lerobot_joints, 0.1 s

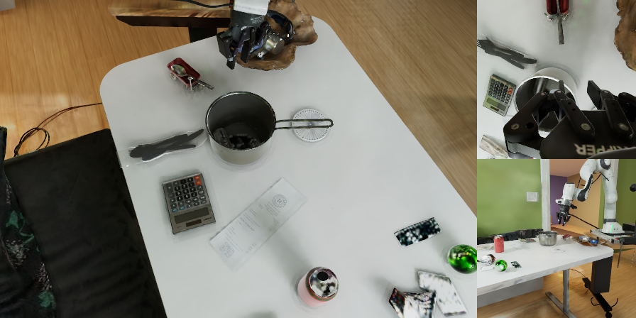R joints -25 12 41 -134 -34 147 1, 521 130 178, 16 -15 -98, -65 73 -22, 42. Camera 1125 140 823, -46 0 -89, -2 100 1
{"j1.pos": -25.2, "j2.pos": 11.6, "j3.pos": 41.4, "j4.pos": -134.3, "j5.pos": -33.7, "j6.pos": 146.8, "j7.pos": 0.7, "grip.pos": 48}

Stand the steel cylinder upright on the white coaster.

{"j1.pos": -18.6, "j2.pos": 19.1, "j3.pos": 33.1, "j4.pos": -127.3, "j5.pos": -50.1, "j6.pos": 148.7, "j7.pos": 17.5, "grip.pos": 47}
